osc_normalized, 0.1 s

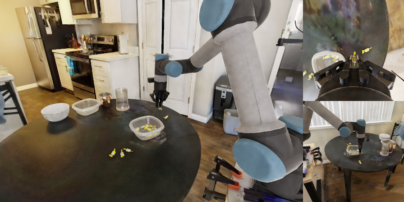R 613 -198 114, 3 4 -100, -46 -89 -5, 13. Camera 129 582 551, 52 -75 -41, -82 -57 -1

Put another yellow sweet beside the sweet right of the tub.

[0.034, -0.102, -0.085, -0.021, 0.006, 0.000, 0.99]
